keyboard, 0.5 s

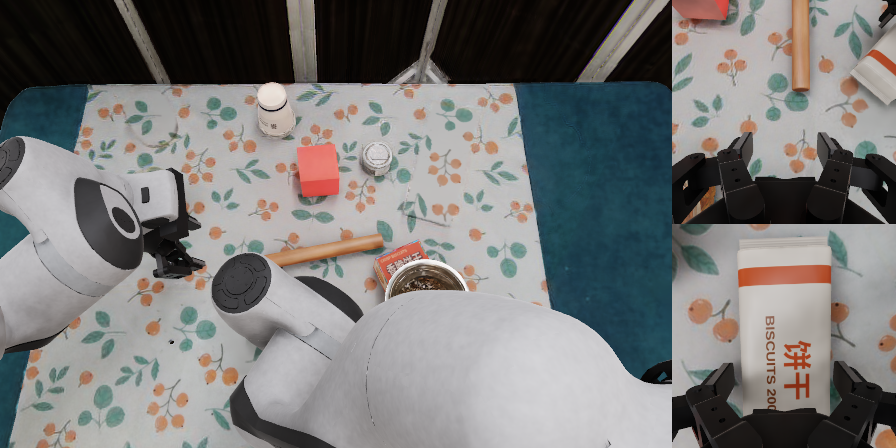R -49 819 98, 15 99 -8, -53 1 -85, 85. L -223 735 246, 32 94 7, 20 0 -98, 58. Camera 844, 1 93 36, 100 -1 0

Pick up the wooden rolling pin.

R> d13 r82 w30 i2 q8 j8 x5 L> d65 f13 s1
